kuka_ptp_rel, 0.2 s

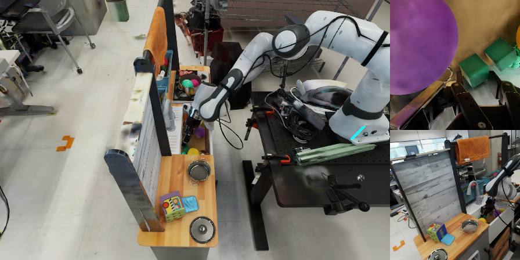R joints -37 87 29 -77 -2 170 -28, 682 -93 -74, 33 34 -88, 6 92 38, 40. Camera 620 634 895, 1 -64 -77, -100 -3 1

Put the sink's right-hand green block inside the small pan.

PTP_REL {A1 0.08, A2 -0.01, A3 0.02, A4 0.12, A5 0.21, A6 -0.21, A7 0.18}
GRIP(22.3)
